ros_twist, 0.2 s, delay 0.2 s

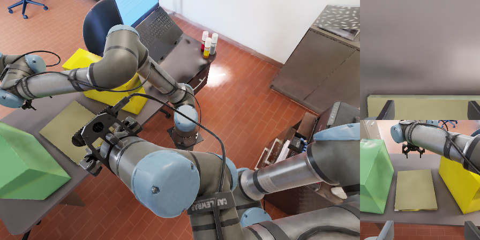R -317 157 454, -30 72 -62, 93 38 0, 88. L -600 698 111, -3 5 -100, 90 43 0, 88. Camera -232 -96 881, 23 41 -88, 87 -49 0

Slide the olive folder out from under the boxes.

right_twist: {linear: {x: 0.000, y: 0.000, z: 0.000}, angular: {x: 0.00, y: 0.00, z: 0.00}}
right_gripper: {position: 0.088}
left_twist: {linear: {x: 0.000, y: 0.003, z: -0.004}, angular: {x: 0.00, y: 0.00, z: 0.00}}
left_gripper: {position: 0.088}
